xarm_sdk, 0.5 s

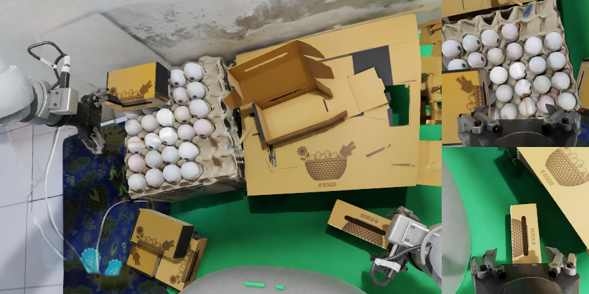R 304 -200 159, 5 37 -93, 93 -35 -9, 79. L 497 344 325, 8 0 -100, -100 -2 -8, 95. Camera 317 -200 974, 18 40 -90, 9 -92 -39
right.set_servo_cartesian([304.3, -199.5, 158.8, -174.6, -21.3, 67.6])
right.set_gripper_position(696)
left.set_servo_cartesian([497.4, 343.6, 325.5, -175.1, -0.3, -88.8])
left.set_gripper_position(840)

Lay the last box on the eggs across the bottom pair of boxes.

right.set_servo_cartesian([316.3, -202.0, 116.0, -180.2, -14.9, 70.9])
right.set_gripper_position(685)
left.set_servo_cartesian([603.0, 360.7, 327.5, -173.8, 0.0, -85.3])
left.set_gripper_position(850)
